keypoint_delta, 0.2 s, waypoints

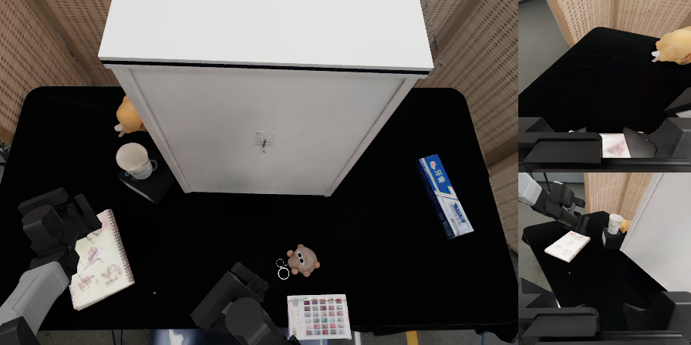R -44 746 33, -55 58 60, 65 -15 74, 74. L -452 886 206, -32 65 69, 91 1 42, 73. Camera 906, 2 93 36, 100 -3 0

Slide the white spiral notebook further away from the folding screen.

R500500500497501497503499503 L509505483514518487505519485
